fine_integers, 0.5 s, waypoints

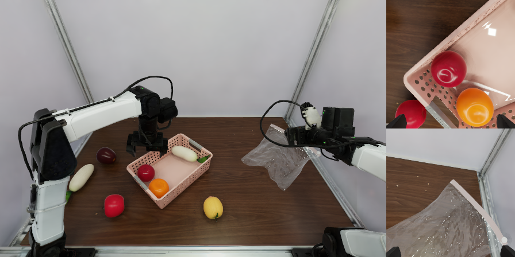R 362 -401 207, 87 -2 -49, 6 -99 15, 95. L 295 169 152, 9 18 -98, 11 -98 -17, 89. Camera -173 1 651, 78 0 -63, 0 -100 0
36183,-40065,20670,26226,1980,15260,9480,29484,16915,15189,-29596,-1495,-1432,8895

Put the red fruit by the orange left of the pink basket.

36185,-40069,20676,26217,1968,15275,9480,30064,18831,4048,-29731,-1399,-1543,8986
